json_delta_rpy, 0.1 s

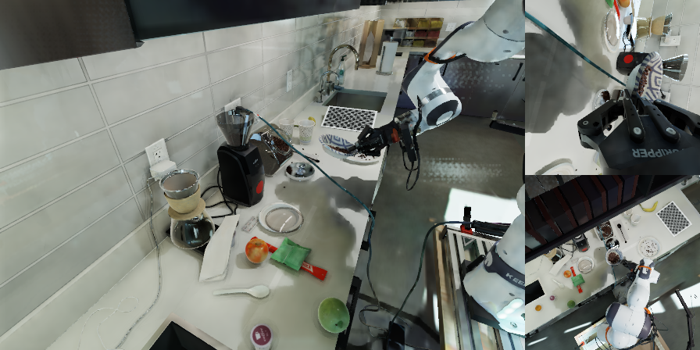R 430 -302 189, 79 39 -46, 42 20 89, 11. Camera 348 574 640, 39 -74 -55, -90 -44 -3

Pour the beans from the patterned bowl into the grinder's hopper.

{"arm": {"position": {"x": 3.7, "y": 6.3, "z": 4.2}, "rotation": {"roll": 0.4, "pitch": -0.4, "yaw": -0.5}}}
